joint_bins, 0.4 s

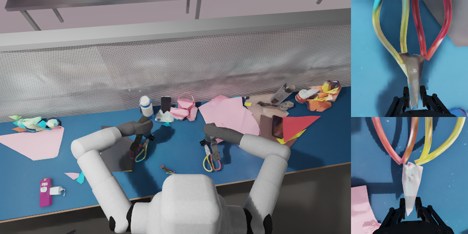R joints 80 32 -111 -85 -44 -46 45, 401 -146 48, 0 1 -100, -38 92 0, 18. L joints -95 38 130 -86 59 -52 -18, 424 221 62, 0 0 -100, 51 86 0, 20. Camera 56 57 1256, 40 0 -92, 2 -100 1

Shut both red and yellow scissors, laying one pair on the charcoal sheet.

127 119 129 130 129 128 130 0 127 138 130 126 128 129 128 0
